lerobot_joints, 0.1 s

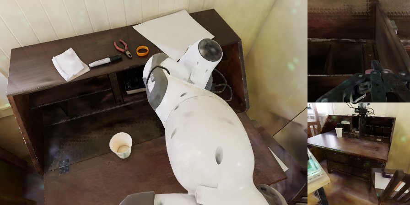R joints 3 20 0 -106 24 147 -45, 727 70 191, 37 24 -90, -53 85 1, 0. Camera 197 69 837, 55 9 -83, 15 -99 0
{"j1.pos": 2.8, "j2.pos": 20.1, "j3.pos": 0.4, "j4.pos": -105.6, "j5.pos": 23.7, "j6.pos": 147.4, "j7.pos": -44.9, "grip.pos": 0}

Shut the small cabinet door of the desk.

{"j1.pos": 4.9, "j2.pos": 14.0, "j3.pos": 3.5, "j4.pos": -116.5, "j5.pos": 28.6, "j6.pos": 157.5, "j7.pos": -45.3, "grip.pos": 0}
